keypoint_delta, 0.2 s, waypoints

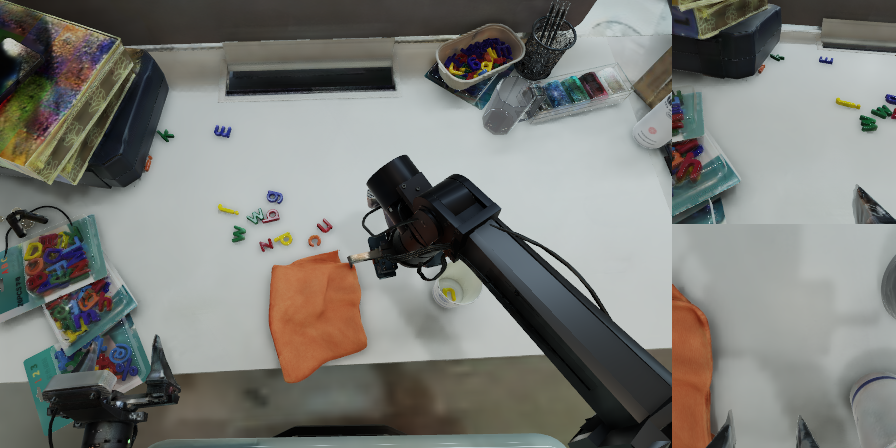R 98 641 197, -6 99 11, 97 4 23, 30. L -300 638 64, -9 20 98, 99 -3 10, 88. Camera 755, 0 93 37, 100 0 0

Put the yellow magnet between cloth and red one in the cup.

R475510507493498507501497514 L500500500
